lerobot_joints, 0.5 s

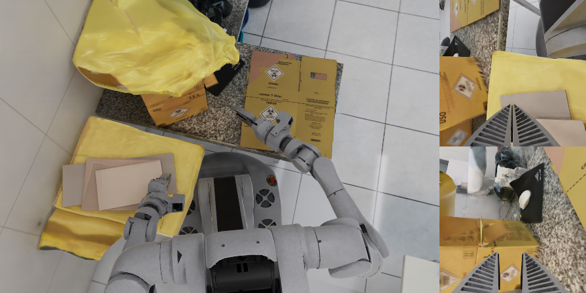R joints -96 -33 -12 -102 109 -24 -10, 551 -71 175, 72 59 -35, -20 -31 -93, 33. L joints 138 -4 -12 -142 83 -23 -45, 336 210 138, 68 -15 -72, -70 15 -69, 0. Camera -46 30 1442, 34 -1 -94, -9 -100 -2
{"right_j1.pos": -96.5, "right_j2.pos": -32.5, "right_j3.pos": -11.7, "right_j4.pos": -102.4, "right_j5.pos": 108.5, "right_j6.pos": -23.8, "right_j7.pos": -10.2, "right_grip.pos": 28, "left_j1.pos": 137.7, "left_j2.pos": -4.3, "left_j3.pos": -11.5, "left_j4.pos": -142.4, "left_j5.pos": 83.4, "left_j6.pos": -22.7, "left_j7.pos": -45.2, "left_grip.pos": 0}

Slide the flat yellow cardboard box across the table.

{"right_j1.pos": -106.0, "right_j2.pos": -15.6, "right_j3.pos": 11.4, "right_j4.pos": -100.6, "right_j5.pos": 106.0, "right_j6.pos": -16.5, "right_j7.pos": -28.9, "right_grip.pos": 28, "left_j1.pos": 137.7, "left_j2.pos": -4.3, "left_j3.pos": -11.5, "left_j4.pos": -142.4, "left_j5.pos": 83.4, "left_j6.pos": -22.7, "left_j7.pos": -45.2, "left_grip.pos": 0}
